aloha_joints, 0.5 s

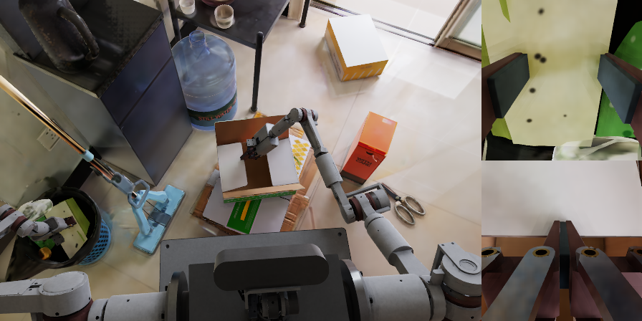R joints 144 -97 -103 -36 39 86 -81, 569 6 201, -6 55 -84, 100 7 -2, 0. L joints -127 1 -15 111 -56 -46 -66, 332 657 224, 25 14 -96, -48 88 1, 53. Camera -31 40 1503, 41 -2 -91, -7 -100 -1
[-2.210, 0.015, -0.266, 1.941, -0.979, -0.811, -1.151, 0.68, 2.509, -1.700, -1.801, -0.635, 0.686, 1.504, -1.418, 0.00]

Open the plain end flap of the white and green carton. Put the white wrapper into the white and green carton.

[-2.224, 0.043, -0.269, 1.973, -0.994, -0.827, -1.147, 0.56, 2.590, -1.794, -1.810, -0.648, 0.652, 1.546, -1.295, 0.00]
